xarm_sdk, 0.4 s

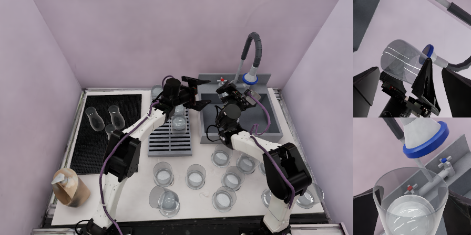R 527 -213 268, 86 -49 16, -34 -77 -54, 76. L 537 -96 241, 56 -80 -22, 48 10 87, 85. Camera -85 46 934, 57 -1 -82, 0 -100 1
right.set_servo_cartesian([527.3, -213.5, 267.8, -73.3, -55.6, -133.7])
right.set_gripper_position(763)
left.set_servo_cartesian([537.3, -95.9, 241.3, 104.0, 25.8, 41.5])
left.set_gripper_position(845)

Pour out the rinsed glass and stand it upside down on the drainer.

right.set_servo_cartesian([495.1, -197.5, 264.2, -83.5, -42.1, -129.3])
right.set_gripper_position(347)
left.set_gripper_position(848)
